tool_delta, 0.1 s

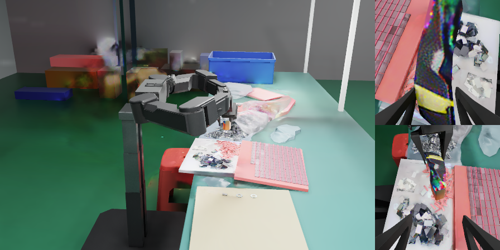R 181 569 1661, 14 73 67, 98 -2 -18, 69. L 200 660 1831, 2 76 -65, -100 -3 -6, 53. Base. Camera 811, 0 34 94, 100 0 0

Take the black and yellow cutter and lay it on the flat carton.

R500500500500500500501 L516499503497501505483 B500500500
